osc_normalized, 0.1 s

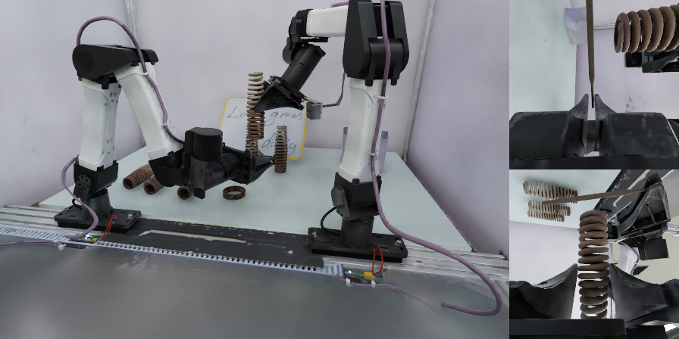R 181 -62 269, -22 53 -82, -93 -36 1, 48. L 106 -96 157, 91 -42 -3, 0 -8 100, 4. Camera -598 -197 403, 92 17 -36, 18 -98 0

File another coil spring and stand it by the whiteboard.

[0.000, 0.000, 0.000, 0.000, 0.000, 0.000, 0.92, 0.004, 0.000, 0.000, 0.000, 0.000, 0.000, 1.00]
